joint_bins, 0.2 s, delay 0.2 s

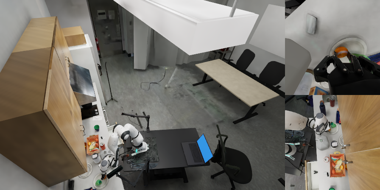R joints 28 23 11 -130 -28 161 76, 430 376 36, 16 5 -99, 20 98 9, 47. Camera -3 1060 2001, -6 -74 -67, -100 8 0

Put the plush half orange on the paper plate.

128 128 128 128 128 128 128 21
